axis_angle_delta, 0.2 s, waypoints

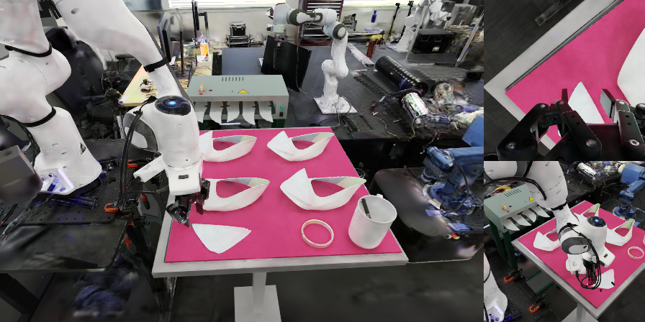R 409 -199 48, 0 -1 -100, 60 80 -1, 49. Camera 531 -680 632, 2 78 -63, 100 -4 0

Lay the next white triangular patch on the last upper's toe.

position: 0.7 -0.6 -0.4; rotation: 0.65 -0.19 0.73 0.8; gripper: 5.0
